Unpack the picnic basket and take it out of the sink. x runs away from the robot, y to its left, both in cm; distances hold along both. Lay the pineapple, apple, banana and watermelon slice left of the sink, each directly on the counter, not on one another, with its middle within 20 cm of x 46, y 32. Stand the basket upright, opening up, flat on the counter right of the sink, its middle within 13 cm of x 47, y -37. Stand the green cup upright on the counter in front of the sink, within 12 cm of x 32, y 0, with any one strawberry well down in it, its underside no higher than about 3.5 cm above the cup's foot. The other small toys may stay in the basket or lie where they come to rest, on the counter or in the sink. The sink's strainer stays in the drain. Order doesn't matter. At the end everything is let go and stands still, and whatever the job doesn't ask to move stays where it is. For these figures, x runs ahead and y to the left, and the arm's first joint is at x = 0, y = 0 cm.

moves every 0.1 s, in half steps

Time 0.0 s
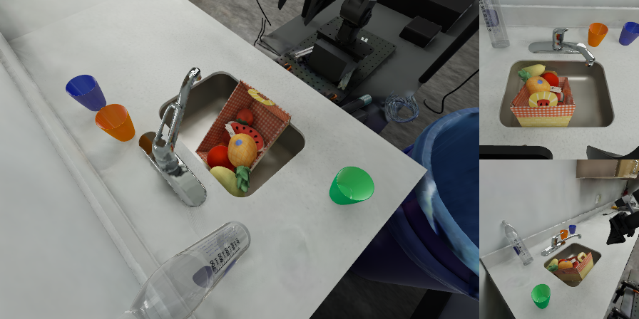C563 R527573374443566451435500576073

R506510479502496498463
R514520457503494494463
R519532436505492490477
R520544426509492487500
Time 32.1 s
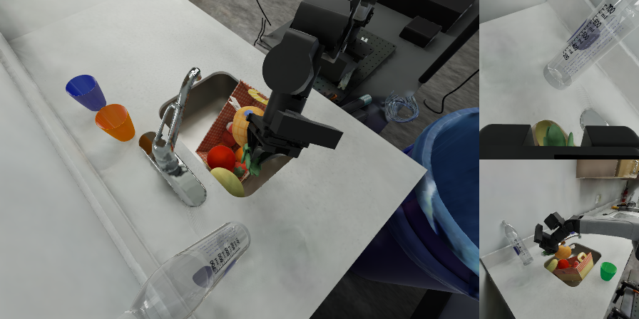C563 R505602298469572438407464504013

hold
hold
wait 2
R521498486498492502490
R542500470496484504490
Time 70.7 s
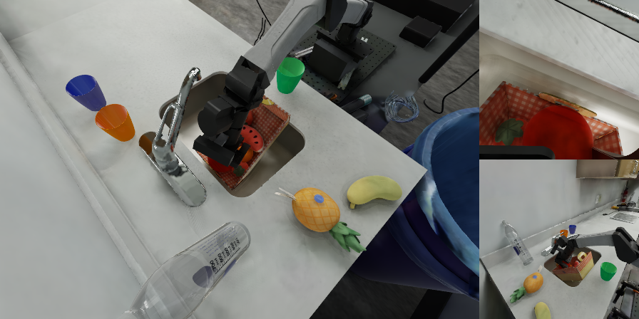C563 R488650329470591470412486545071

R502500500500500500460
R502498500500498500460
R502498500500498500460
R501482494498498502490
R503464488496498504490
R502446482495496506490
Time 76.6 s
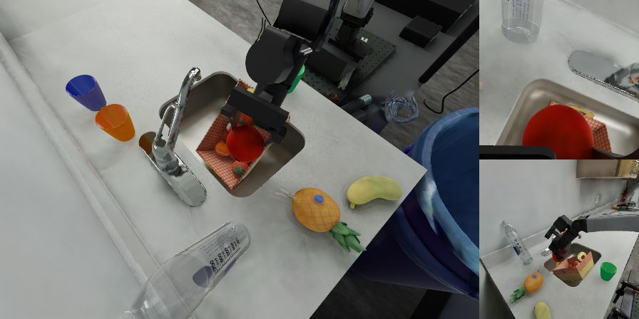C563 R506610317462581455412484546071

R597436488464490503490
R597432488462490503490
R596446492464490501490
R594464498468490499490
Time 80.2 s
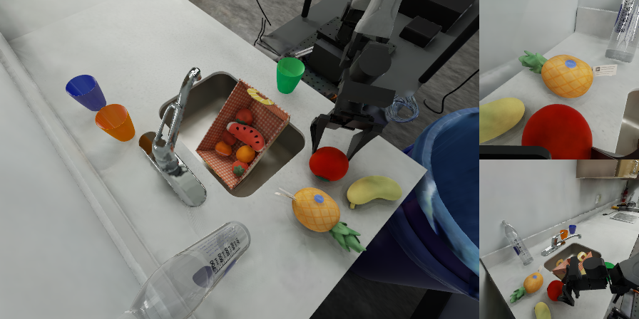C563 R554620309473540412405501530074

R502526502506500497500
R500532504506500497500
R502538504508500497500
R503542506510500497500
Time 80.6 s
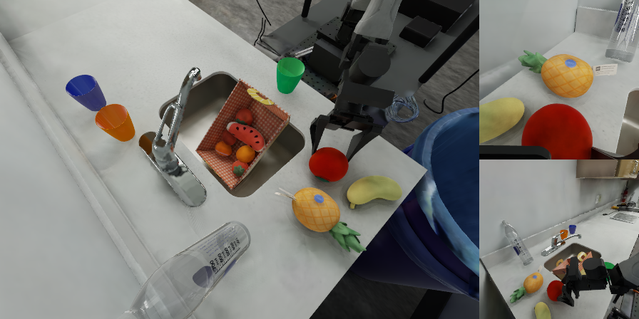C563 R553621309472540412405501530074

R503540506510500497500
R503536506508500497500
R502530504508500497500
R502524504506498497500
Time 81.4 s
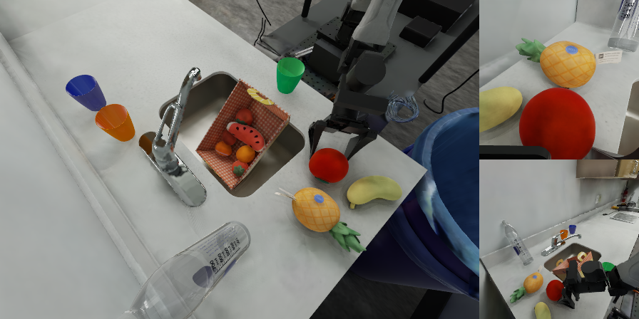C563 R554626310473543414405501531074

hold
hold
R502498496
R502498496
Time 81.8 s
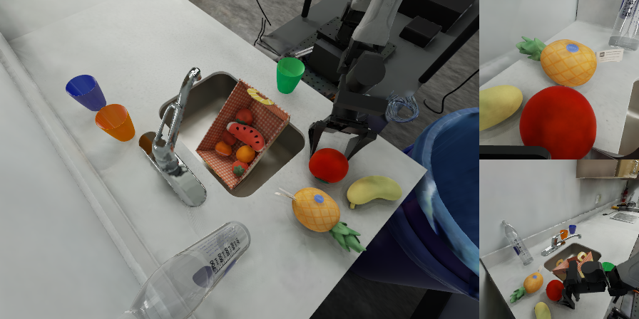C563 R554626310473544414405501530074

R500496496
R498496496
R500494496
R500494496
R498494496
R498494496
R500494496
R500494496
R498494496
R498494496
R498494496
R500496496
R500496498
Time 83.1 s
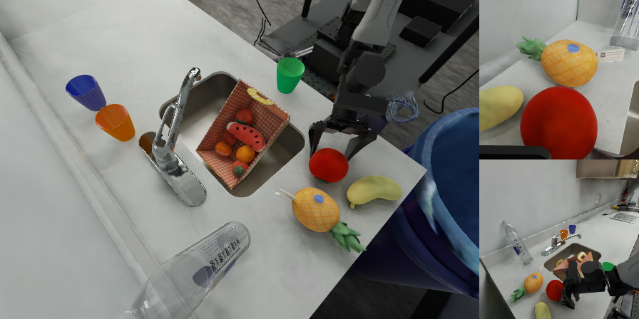C563 R554626310474544414405501530074

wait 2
R506492520
R511488539
R514462547508502497500
R514432547514502497500
R500386522518502494500
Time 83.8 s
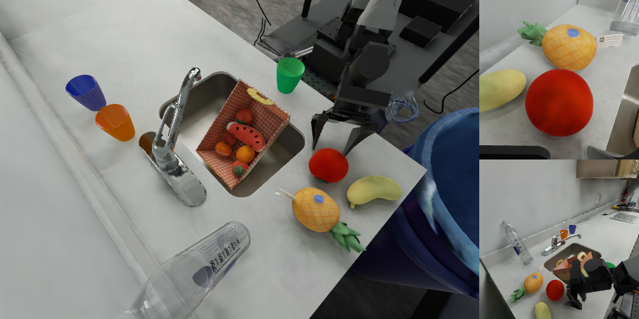C563 R557625319476556421405501530074

R488352497520504494500
R449346470514514497500
R417356463508522499500
R397404473506530499500
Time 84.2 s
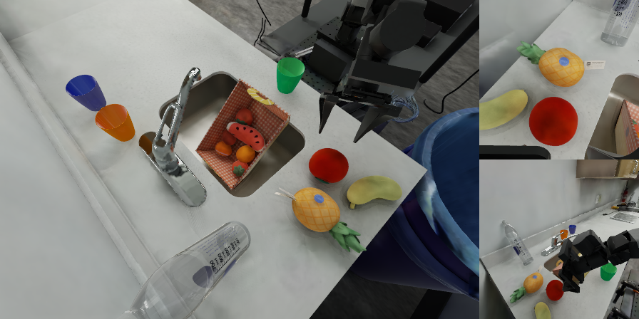C563 R551602316475567430406501534074

R390454483508534499500
R399498495516534497500
R403510498518534496500
R401498494514534499500
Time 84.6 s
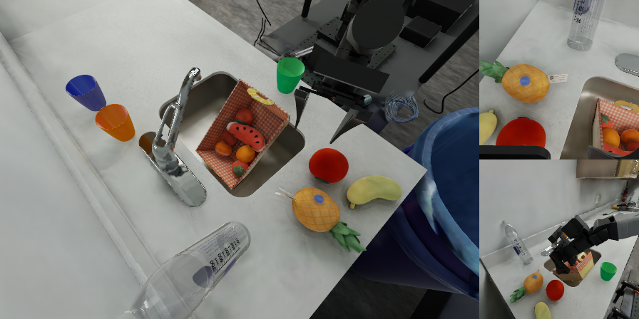C563 R536599314467574441413500548074

R399486493510534499500
R397496495512534499500
R397512497516532497500
R410526502518528496500
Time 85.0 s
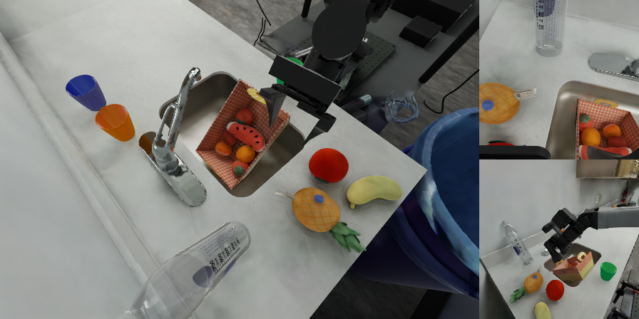C563 R522598312462580454421497561074

R424550506518524496466
R435566512518520494466
R451562514516514495481
R461566517516510495500
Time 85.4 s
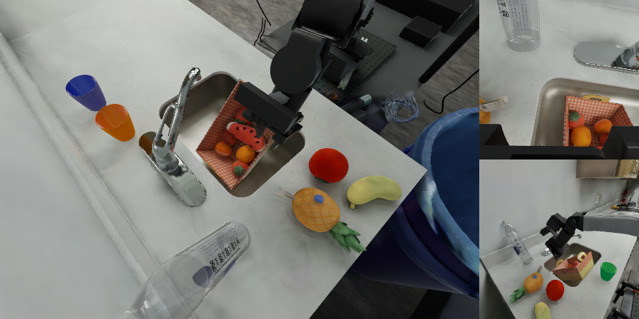C563 R513607313462585464425494566040

R469562519514508495500
R475556516512506497500
R479552516512504497500
R481538516510504497500
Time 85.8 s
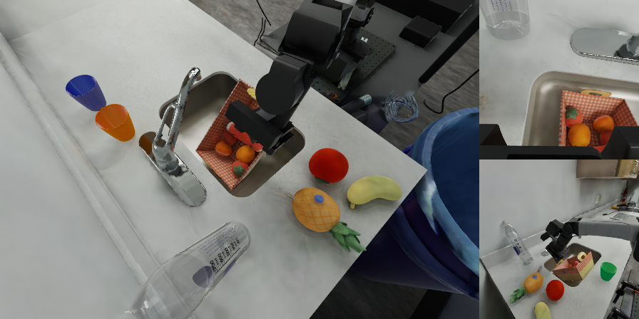C563 R512614315464588470426493567040

R481534514508504499500
R481530512506502499500
R481530514506502499500
R481532514508502499500
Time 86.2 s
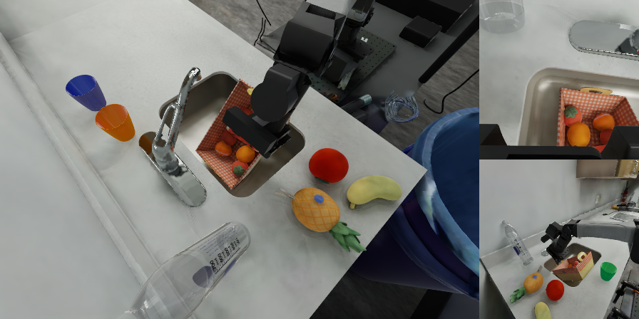C563 R511617315465589472426492567040

R483532513508502499500
R483532513508502499500
R485530513508500499500
R485524513506500499500
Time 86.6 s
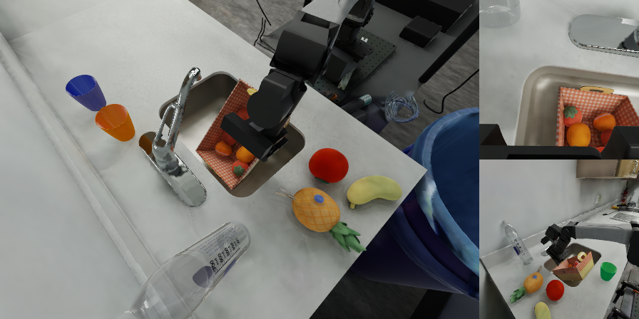C563 R511620316466590473426492567040

R485518513
R487514511
R487514511
R489514511
R489516511
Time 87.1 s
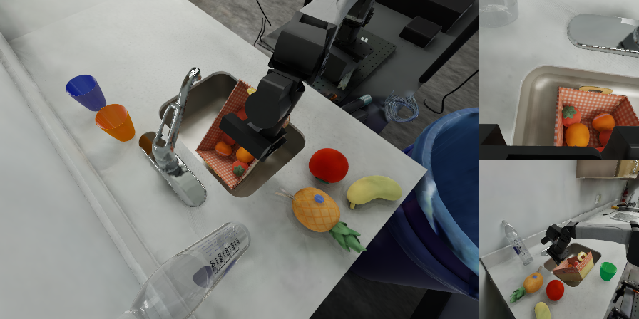C563 R510621316466590474426492567040

R491514509
R495512506
R496506502
hold
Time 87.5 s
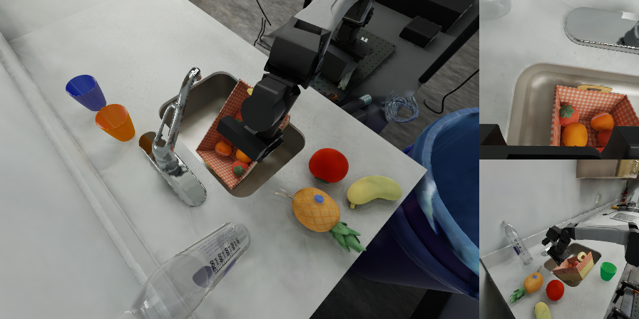C563 R509623317466591475426491567040

R498496500
R500496500
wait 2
R504514502502502500500
R506530503504502498500
R511550507508502495500
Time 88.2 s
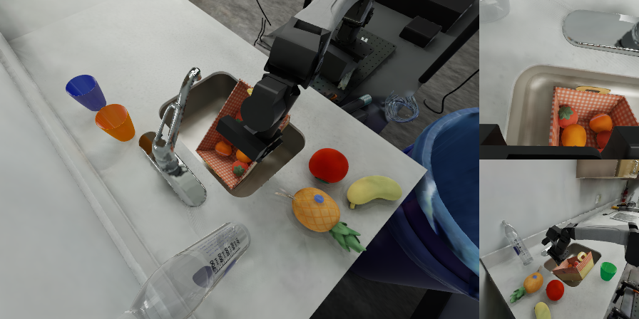C563 R508623317465591475427490567040

R515564511509502491500
R515562511509500491500
R517562511509500491500
R517556511509502491500
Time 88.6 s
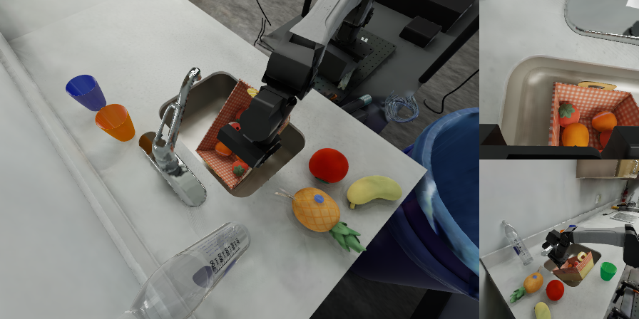C563 R509629318467592479427489567040

R517550509507502491500
R515544507507502493500
R515540507507500493500
R514538505507500493500
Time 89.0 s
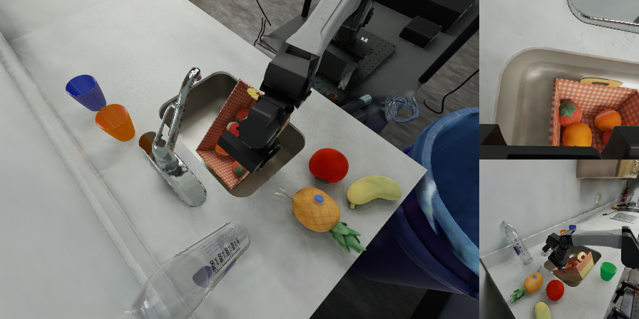C563 R510634319469593482426489567040

R514534505505500494500
R514530501505502494500
R512520499504502496500
R510516495
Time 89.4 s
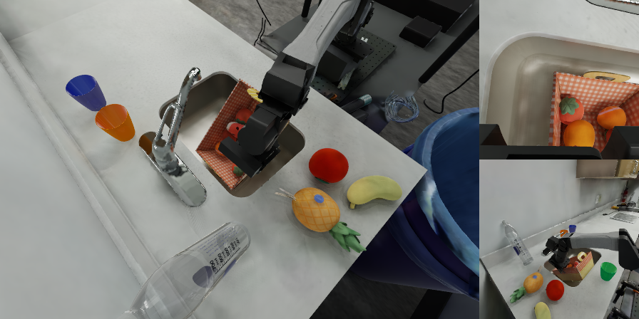C563 R511638321471595485426488566040

R510510495
R507504493
R507504493
R507502493
R507504493
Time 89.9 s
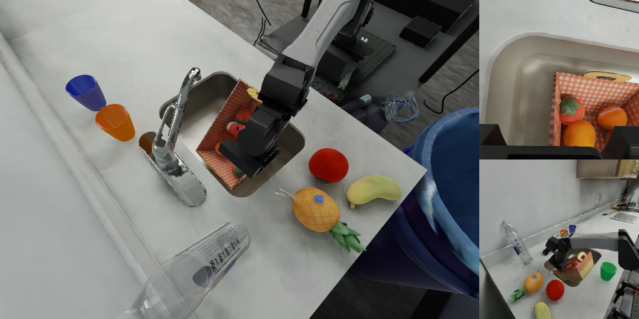C563 R511638321471595485426488566040

R508504495
R506504497
R504502498
hold
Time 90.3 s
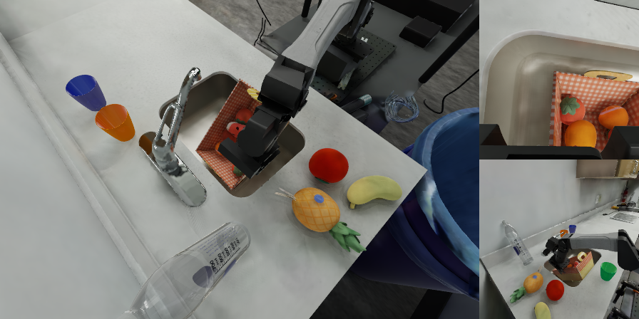C563 R511639321472595485427489567040

hold
hold
hold
R502500500500498500474
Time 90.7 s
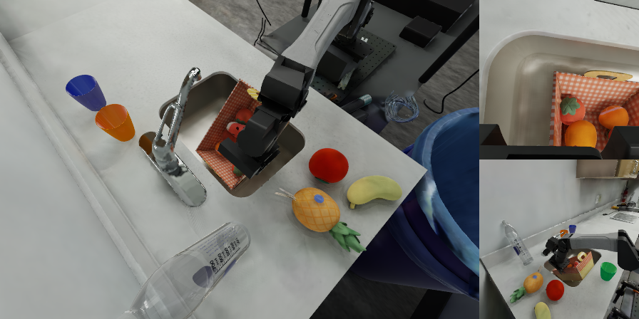C563 R511639321472595485427489567034

R502500500500498500474
R502500500500498498487
R500500502500498500508
hold
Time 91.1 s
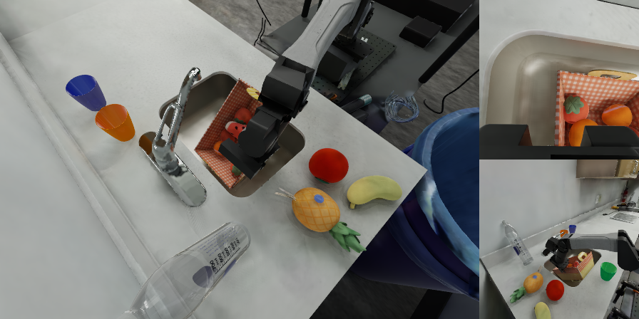C563 R511639320472595485427489567015

hold
hold
R500502502500500498485
R502500502500500498485
R502500500500498498495
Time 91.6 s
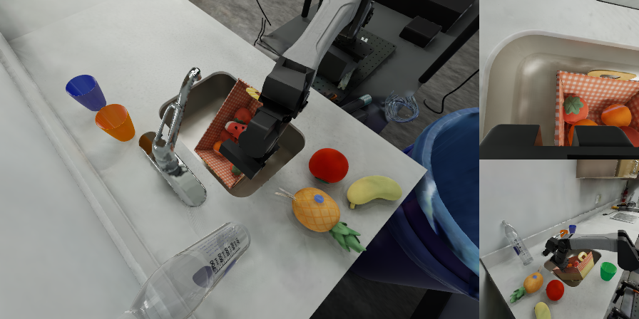C563 R511639320471595486427488567005

R504500498500498498495
R504500498500500498495
R504480496496500500495
R501460494494500503495
R508436497492500503495
R514410501492500505495
R522382502489500507495
R528364504487502511496
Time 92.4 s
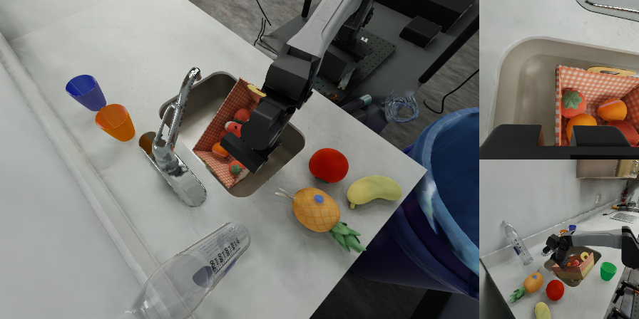C563 R512632321470594483426489566003

R536352503483502517497
R542348500482502522497
R551344506478504528497
R551342512475506532497
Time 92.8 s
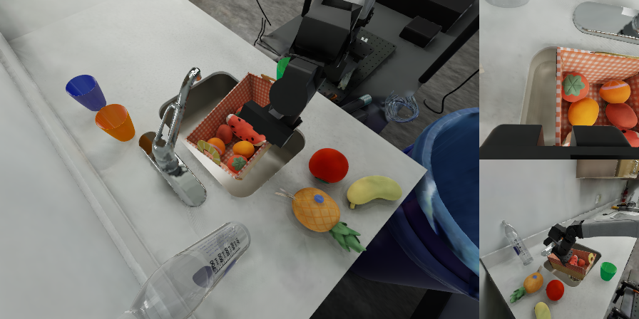C563 R519614321463589474425488565003

R552338524475508536497
R551334530473508538497
R532352525473510540497
R518370527477510536497
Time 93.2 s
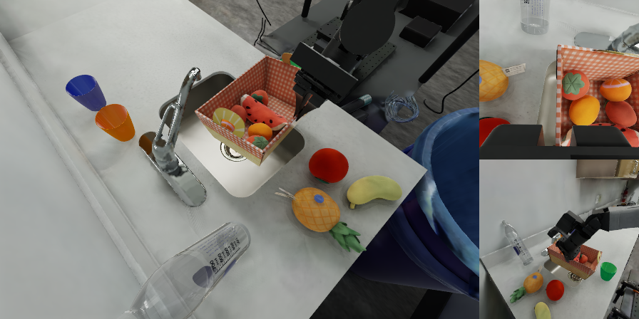C563 R530595323453580463425486565003

R500408524486512527497
R488442519492512519497
R483460515495512514497
R485464513495510512497
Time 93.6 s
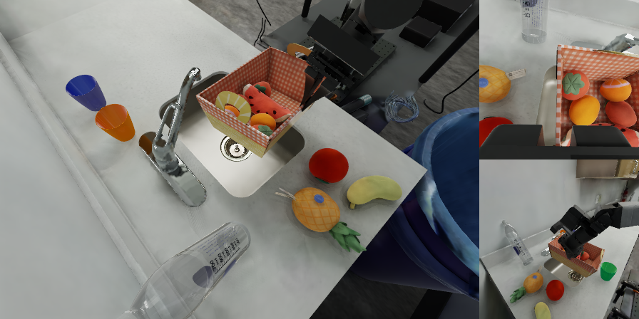C563 R531591324449577462427484566003

R485458511493510513497
R485460511493510513497
R489460509493508513497
R491466507495506508497
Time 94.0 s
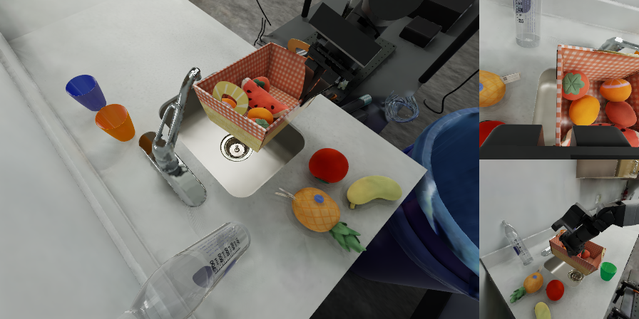C563 R529588326444574462430482569003

R496478502497504506497
R500494498
hold
R502502496
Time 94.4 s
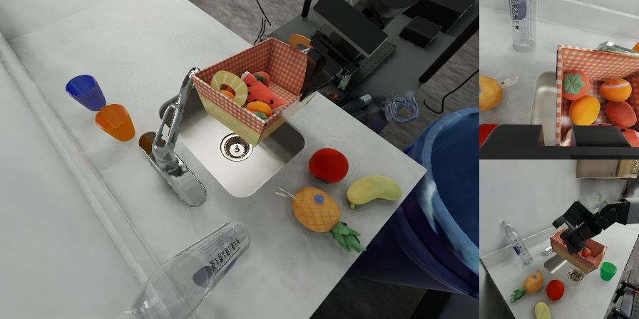C563 R529586326442572463431481570003

R502502496
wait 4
R508490519506502496497
R516478541511506491497
R519462561515510489497
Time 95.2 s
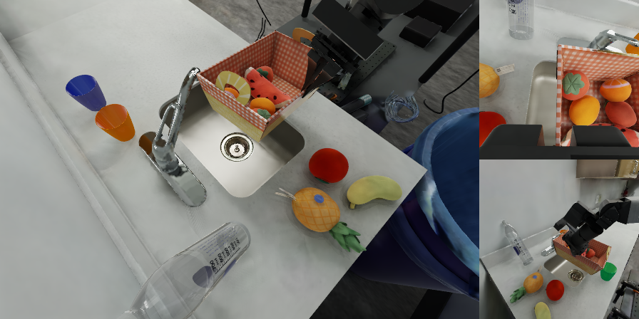C563 R531587331445578470431479569003

R513440561509514491497
R509430563505516492497
R504440544500514496497
R484452550498512498497
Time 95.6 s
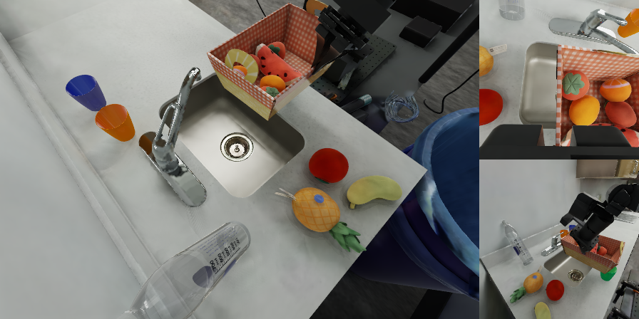C563 R535580340448583478433478571003

R465466565500512498497
R457472588506512496497
R468480571506506497497
R468496569508500497497
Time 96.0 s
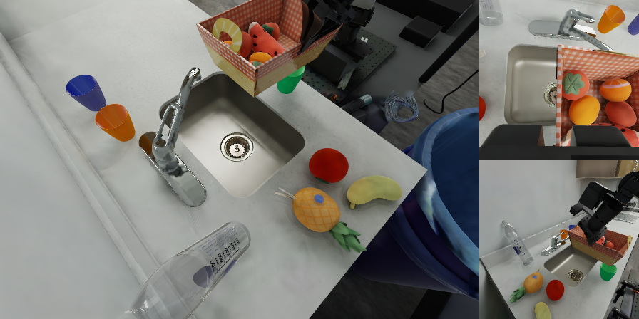C563 R529574350446582480439478576003

R462510569508496495497
R448518577507496493497
R457512564508496495497
R461510560506494497497
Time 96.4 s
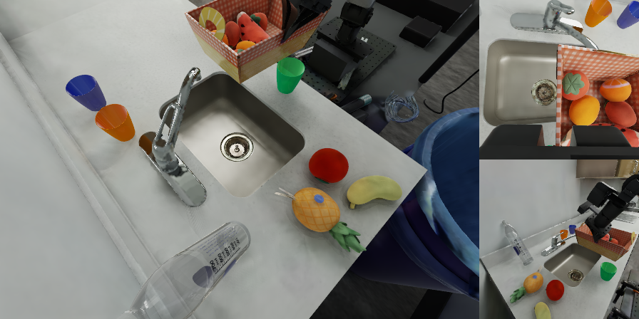C563 R521576360447583483440477577003

R459510560504492498497
R450512570504494496497
R459510562506494496497
R461512560506492496497
